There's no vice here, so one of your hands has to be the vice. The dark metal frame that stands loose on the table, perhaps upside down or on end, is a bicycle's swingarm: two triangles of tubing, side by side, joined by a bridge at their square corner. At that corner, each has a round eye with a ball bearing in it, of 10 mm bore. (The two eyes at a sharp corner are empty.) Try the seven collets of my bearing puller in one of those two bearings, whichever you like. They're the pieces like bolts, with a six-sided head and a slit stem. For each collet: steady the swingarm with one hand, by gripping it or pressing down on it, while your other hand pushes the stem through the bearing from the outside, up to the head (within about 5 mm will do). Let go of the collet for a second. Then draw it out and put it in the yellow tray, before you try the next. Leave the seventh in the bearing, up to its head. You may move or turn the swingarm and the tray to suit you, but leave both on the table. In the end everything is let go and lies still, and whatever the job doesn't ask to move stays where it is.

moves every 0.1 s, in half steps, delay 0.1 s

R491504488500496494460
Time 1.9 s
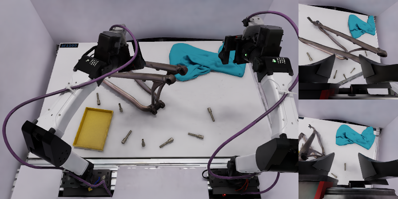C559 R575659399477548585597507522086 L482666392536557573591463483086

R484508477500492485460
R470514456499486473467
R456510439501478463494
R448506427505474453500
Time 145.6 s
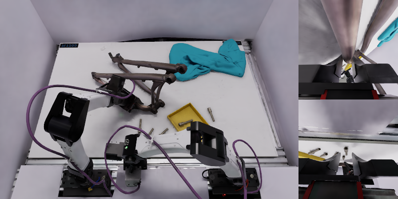C559 R480731324499598518400500494042 L483733380543583536552445566029

R502532500
R504532499
R506528500
R506522500
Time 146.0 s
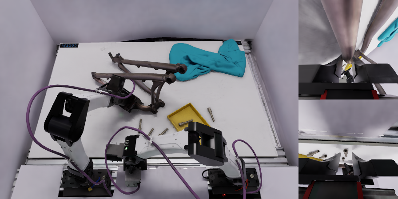C559 R480734324499598518400500494042 L483733380543583536552445566029

R504518501
R504516501
R504516501
R504516501
R506516500
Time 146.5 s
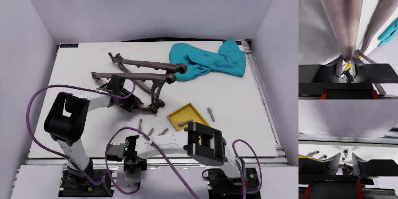C559 R480735324499598518400500494042 L483733380543583536552445566029

R504510499
R502504500
hold
hold
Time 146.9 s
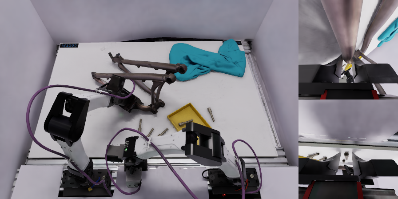C559 R481737324500598517400501494042 L483733380543583536552445566029

hold
R498498500500500500460
R500498500500500500460
R500498500500500500471
R500498500500500500484
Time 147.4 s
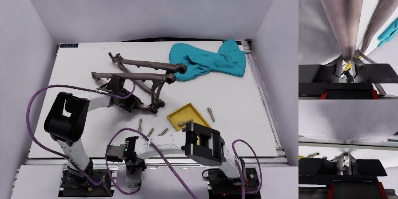C559 R481737324500598517400501494017 L483733380543583536552445566029

R500498500500500500484
R500498500500500500484
R500490500
R500480500
R500466502
R500454502500502502490
R502430510503508505490
R504410517506512509490
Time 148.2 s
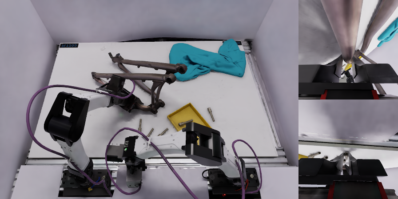C559 R482736323502599517400503494017 L483733380543583536552445566029

R515402542508522515490
R522398561509532520490
R524410568512534522490
R533430580511534520490
